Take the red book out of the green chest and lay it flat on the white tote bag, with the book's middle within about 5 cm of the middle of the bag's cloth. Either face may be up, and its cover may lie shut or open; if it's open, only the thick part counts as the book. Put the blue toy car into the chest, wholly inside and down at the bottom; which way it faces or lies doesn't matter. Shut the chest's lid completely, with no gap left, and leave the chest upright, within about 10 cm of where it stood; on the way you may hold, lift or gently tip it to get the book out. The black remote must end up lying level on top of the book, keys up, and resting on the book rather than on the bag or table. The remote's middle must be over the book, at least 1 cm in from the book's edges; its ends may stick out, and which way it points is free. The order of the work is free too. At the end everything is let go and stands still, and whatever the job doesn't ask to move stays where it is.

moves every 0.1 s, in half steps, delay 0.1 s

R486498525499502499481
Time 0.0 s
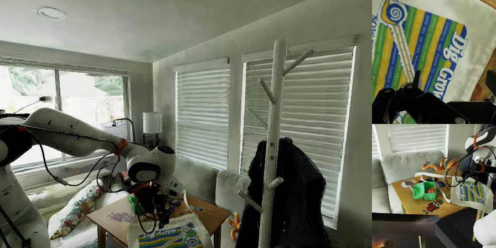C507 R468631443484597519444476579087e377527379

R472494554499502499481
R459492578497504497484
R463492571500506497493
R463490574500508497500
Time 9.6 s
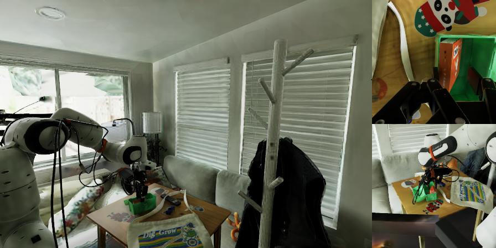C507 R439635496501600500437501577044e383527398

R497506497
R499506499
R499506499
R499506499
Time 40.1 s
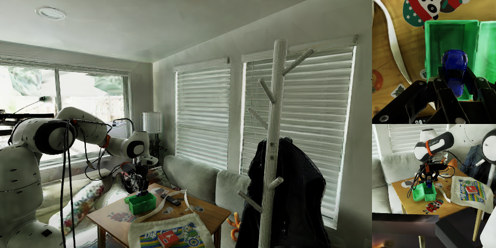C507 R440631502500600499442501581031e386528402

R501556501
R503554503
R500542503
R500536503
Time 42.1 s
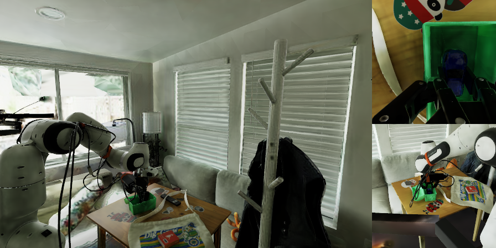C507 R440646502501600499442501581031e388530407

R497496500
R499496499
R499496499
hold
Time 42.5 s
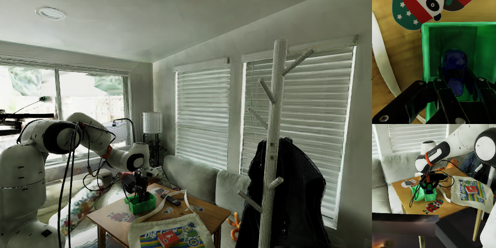C507 R440646502500600500442500581031e388530407

hold
hold
hold
hold
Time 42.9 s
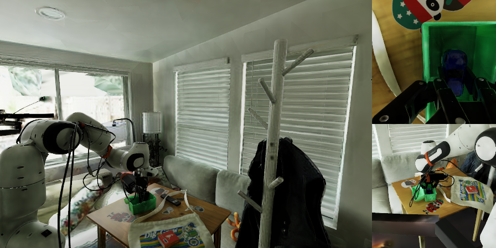C507 R440646502500600500442500581031e388530406

hold
hold
R499500499500498500514
R500500500500498500506
R500500500500500500506
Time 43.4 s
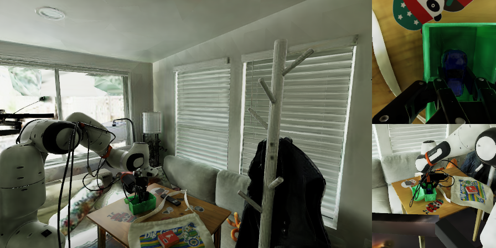C507 R440646502500600500441500581034e388530406

hold
hold
hold
hold
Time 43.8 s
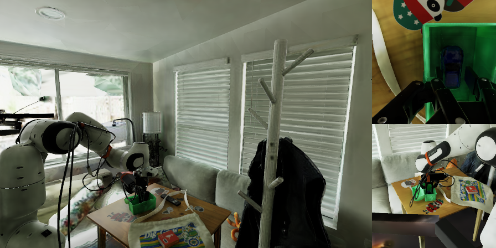C507 R440645502500600500441500581037e388529406

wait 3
R500476500
R500452500
R500430500
R500414500
R492430503487490501500
R483452506477480503500
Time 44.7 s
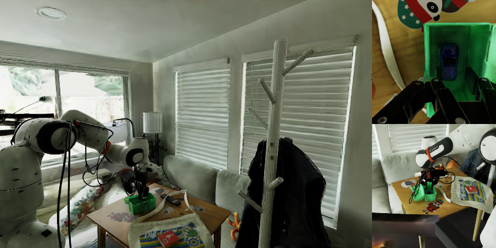C507 R439637502500600501441499581037e387529403

R476476510469470503500
R477490517463464503500
R482498521460462500500
R486500525459462502500
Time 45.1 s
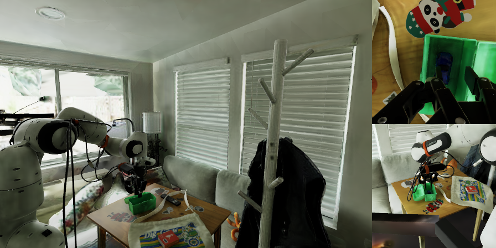C507 R434632501497599489431505572037e386529404

R489500528460462500500
R489498528460462500500
R490496527460462500500
R490496527460462500500
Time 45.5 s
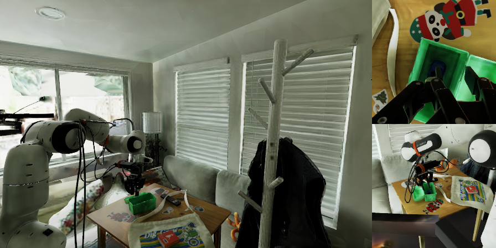C507 R429631502498596472419515557037e388532414

R489496528459460499500
R487496530458460500500
R486496531458458500500
R487496533458458500500
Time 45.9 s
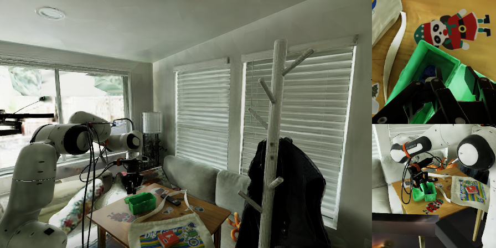C507 R423630503503588453408521534037e388537425

R490498533459460499500
R490500533460460500500
R492502534460462500500
R492504534460462500500
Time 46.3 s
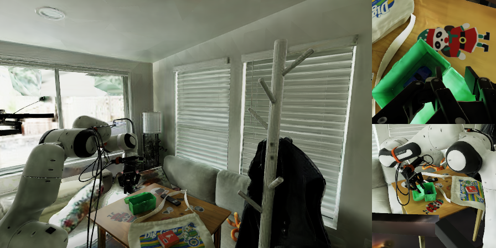C507 R420630504511580441403523513037e388543434

R492506534462464499500
R492508534462464499500
R493510535465464499500
R493510535465464499500
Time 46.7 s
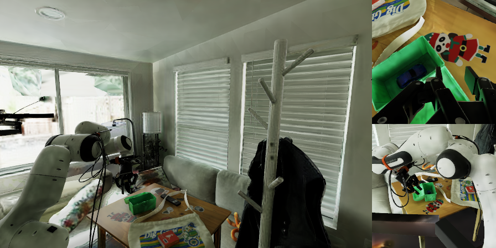C507 R416631506522567429403520488037e385551444

R493512535467466499500
R492514534467468499500
R492516534467466499500
R492518534466466497500
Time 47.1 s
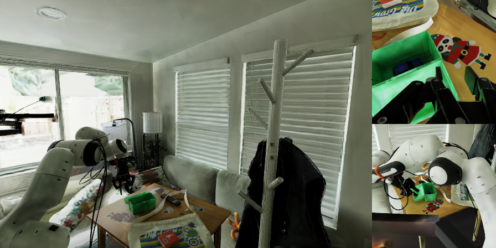C507 R413633508533557425406514469037e382558450

R492518534466466497500
R493518533469470497500
R494516531475474497500
R496512530477478497500
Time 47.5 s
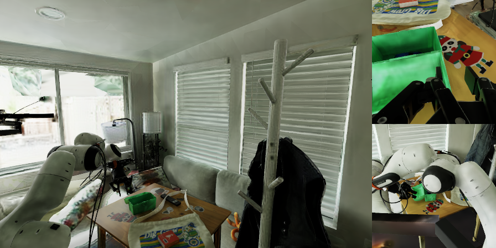C507 R411636511545546423412506453037e378565455

R496508527479478496500
R494508525479478496500
R494506525482482496500
R496504521489488494500
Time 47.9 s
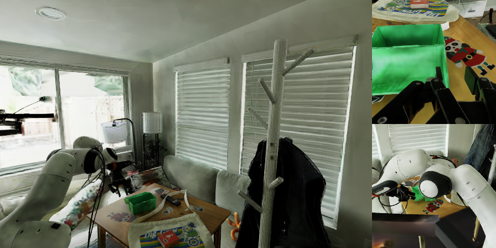C507 R410637512551540424417500445037e376568458

R500502520494494494500
R503498517497496494500
R506496514499498493500
R506496514499498493500
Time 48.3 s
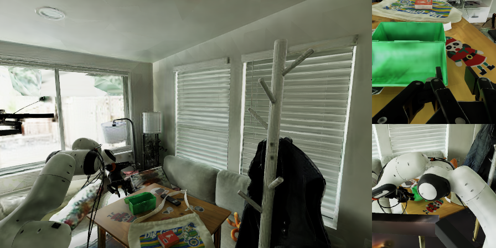C507 R410638513553538424419498442037e375570459

R504498513499498493500
R501500513497498494500
R499502510
R499502507
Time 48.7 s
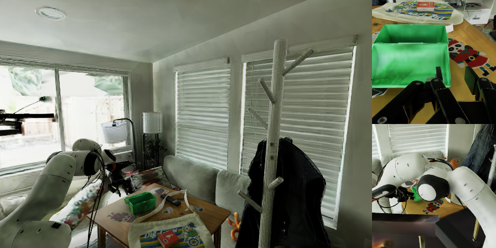C507 R410637514555536424419499441037e375572459

R499502504
hold
hold
R501496499
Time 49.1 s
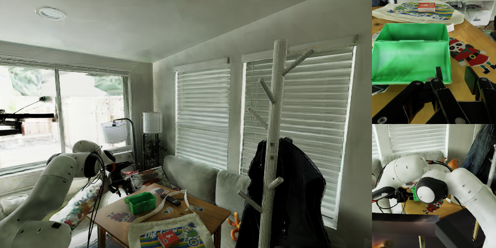C507 R410638515555535424419500441037e374574460

R500498497
R501498496
R501498496
R501498496
R501498496
R501498496
R510506484500500500488
R517512475500500500488
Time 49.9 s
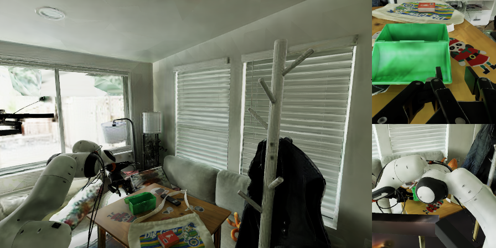C507 R410638515555535424419500441035e374574460

R524516467501500501490
R521516473
R520514474
R515514476506500500500
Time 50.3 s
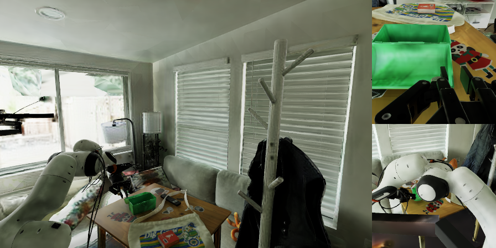C507 R413639512555534423419498441024e375572459

R513514476507500499500
R511516477507500499500
R511516477507500499500
R511516477507500499500
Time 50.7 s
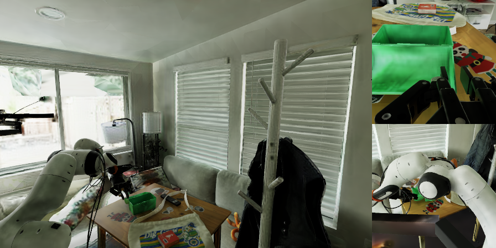C507 R415640510555533424420497441024e376570458

R510516479510500499500
R507512484510500499500
R503510489510502499500
R500508492507502499500
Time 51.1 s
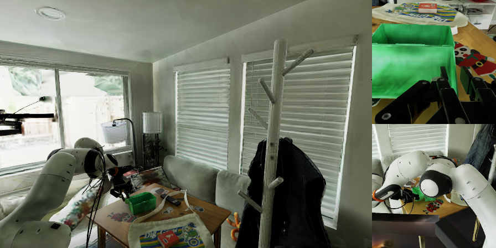C507 R416641508556533424420497440024e377568457

R500508494507502499500
R500510494507502499500
R500508494507502499500
R499504493506502500500
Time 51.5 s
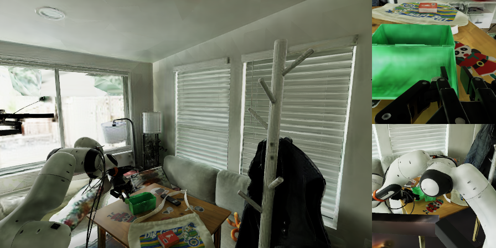C507 R416642508556534425420499440024e377566456

R497502494
R497500497
hold
hold
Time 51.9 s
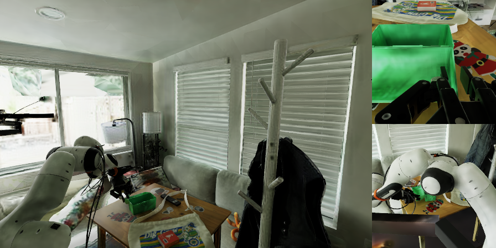C507 R416642507556535425419500441024e377565456

R499504501
R499504501
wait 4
R500502503500500500476
R500502503500500500476
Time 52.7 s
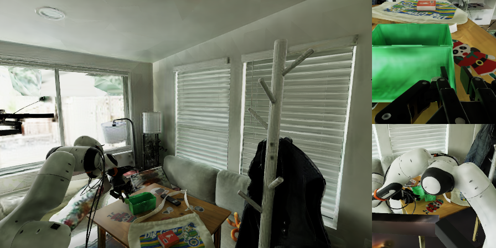C507 R416642507555536425420500441023e377565455

R500502503500500500479
R500502503500500500488
hold
hold
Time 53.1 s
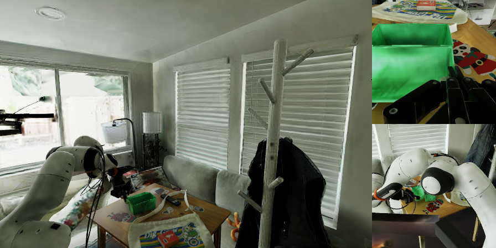C507 R416642507555536425420500441004e378564455

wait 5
R499496504513500510496
R497492508526500520496
R497486508538500530496
R497480503547500535496
R499474493548500537496
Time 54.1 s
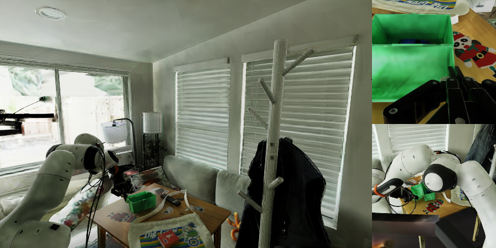C507 R415642510552548429419500441004e380561452

R499472482547498535496
R497470475545498534496
R497472469544496532496
R496472465544494532496
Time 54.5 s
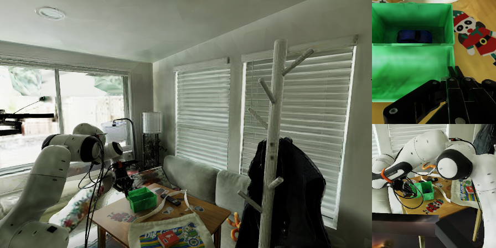C507 R415639513538575446418501443004e384546439

R497472463543492534496
R497472460543492534496
R498472459543492534496
R500472458544492532496
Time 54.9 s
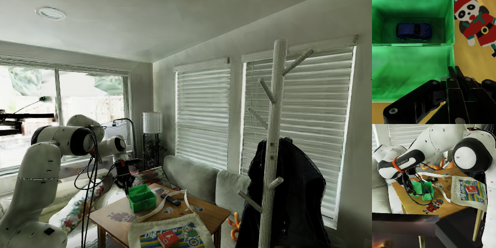C507 R415636514526589463417500444004e385537426

R500474455544492532496
R501474453544492532496
R501476453545492531496
R504476453545492531496
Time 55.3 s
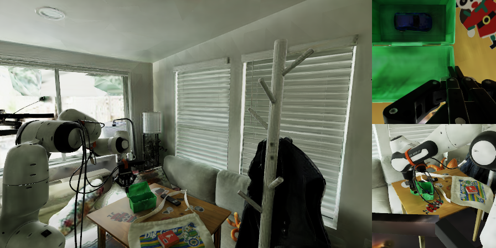C507 R415633513510598484417499444004e384531411

R504478453544492530496
R506480455545492528496
R506482455547492530496
R504484456547492530496
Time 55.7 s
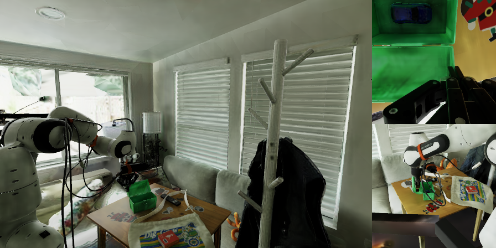C507 R417630511491599510417498444004e382527398

R504484456547492530496
R504486456548492528496
R504488459548494528497
R503490460550494527497
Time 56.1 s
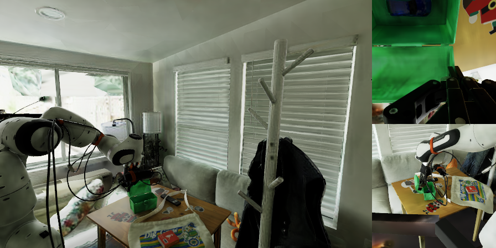C507 R419628508477593529418497444004e381527390

R498492462550494527497
R497492463550492527497
R496494465550492527497
R494494466550492527497
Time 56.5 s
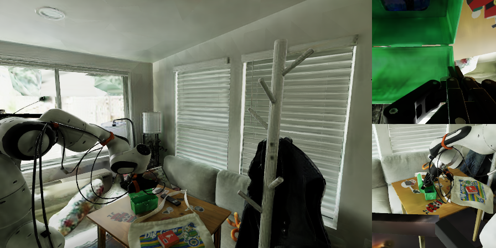C507 R422627505463577552417498444004e382527384

R491494469550492530497
R491496469550492530496
R491496472551492531497
R493500476552494530497
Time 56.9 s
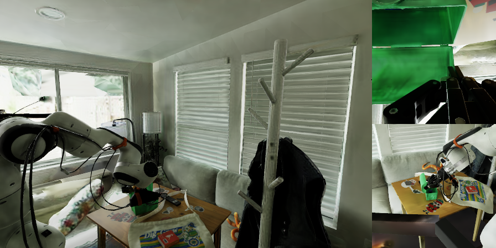C507 R423626501453559566418497443004e385527383

R496502482551494528497
R497506483551494528497
R500508483551494528497
R500508489538496518497
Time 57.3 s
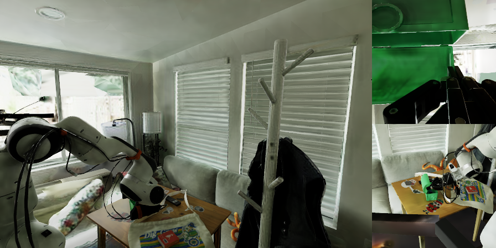C507 R423626498445533576418496442004e390527388

R501508493525498508497
R500504497514498500497
R500502497507498496497
R501502496506498494517
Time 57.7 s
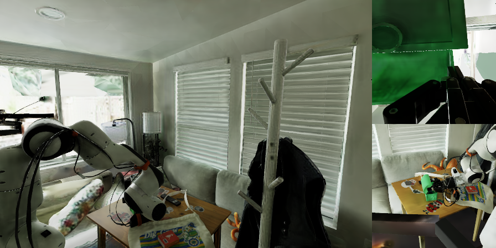C507 R423626497442520579419496442004e393528395

R501502496506498494517
R500502497506498494515
R499500499506498497506
R496496501
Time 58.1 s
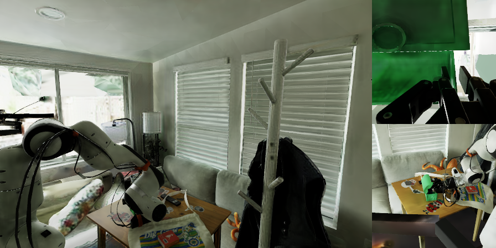C507 R424627497443520580419499442021e394529395

R496494501
R497494503
R497496503
hold
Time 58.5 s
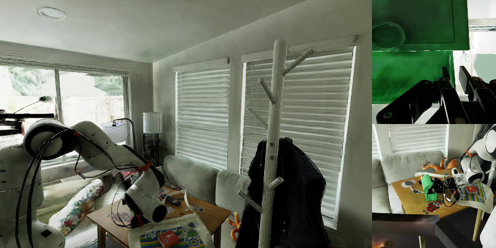C507 R424627497442519579419500441020e394529396

hold
hold
R518496476
R535492450
R538492445
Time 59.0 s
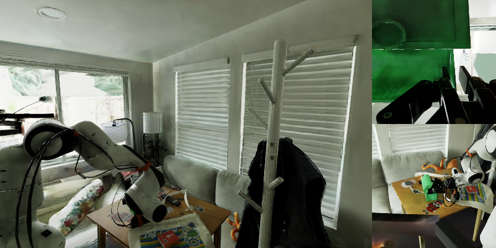C507 R425626496443518580419500442020e394529395

R545488432
R548482426
R535486442
R525456466
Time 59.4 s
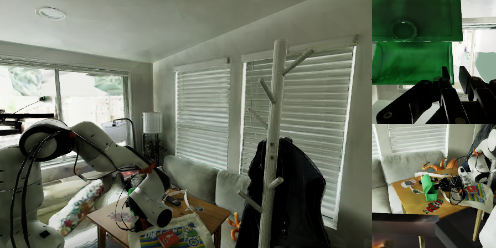C507 R432625488443518580418501442020e395529393

R514428491496496501500
R497410523494494500500
R486402542494496500500
R468430561494496500500
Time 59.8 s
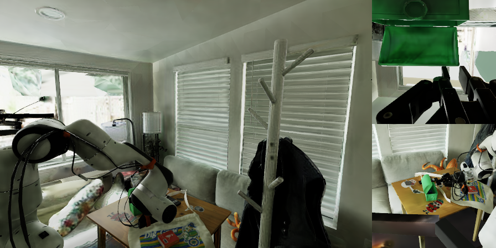C507 R435615489442516580419502441020e394528390

R458464574492498500500
R455488585492500500500
R468502564492502500500
R483520545493504501500
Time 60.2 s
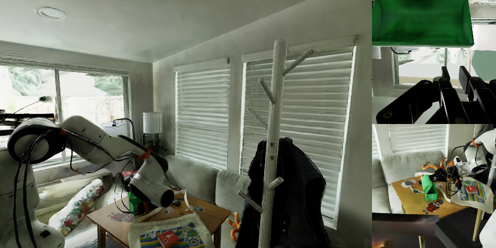C507 R429609498441517579420502439020e391528388

R500534528493504501500
R516550507493506501500
R521556493493504499500
R524554484494502497500
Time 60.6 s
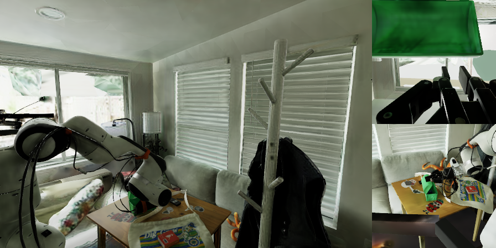C507 R427614502441518579420500440020e392528392

R525542483
R521534484494502494500
R516530487491500492500
R511528489490500490500
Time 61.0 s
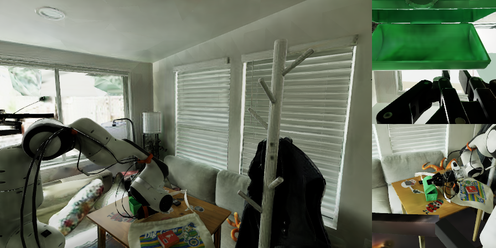C507 R430619500442520579419499441020e394529395

R510528487489498489500
R510530487486498489500
R507530487486498489500
R508530489486498489500
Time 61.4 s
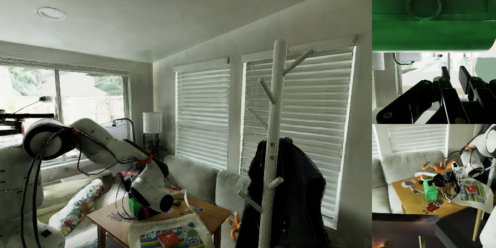C507 R431622499443524579419500441020e394529395

R506524492487500490500
R504518493489500492500
R503512494492498494500
R500510494493498496500
